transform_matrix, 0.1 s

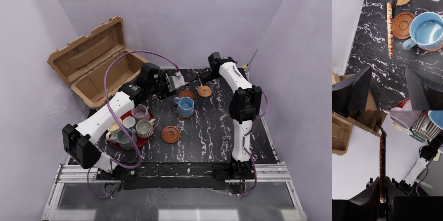R 425 -72 209, -4 87 -49, -81 -32 -50, 7. L 358 27 267, 54 -65 -53, -82 -29 -49, 49. Camera -125 23 852, 51 2 -86, 0 -100 -3
right matrix: 0.586 -0.810 -0.038 0.425 -0.379 -0.315 0.870 -0.072 -0.716 -0.495 -0.492 0.209; gripper: 0.007
left matrix: -0.164 -0.822 0.545 0.358 -0.702 -0.291 -0.650 0.027 0.693 -0.489 -0.530 0.267; gripper: 0.049

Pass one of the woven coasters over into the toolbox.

right matrix: 0.571 -0.820 -0.047 0.423 -0.348 -0.294 0.890 -0.067 -0.744 -0.492 -0.453 0.219; gripper: 0.000
left matrix: -0.165 -0.822 0.545 0.358 -0.704 -0.289 -0.649 0.027 0.691 -0.491 -0.531 0.267; gripper: 0.050
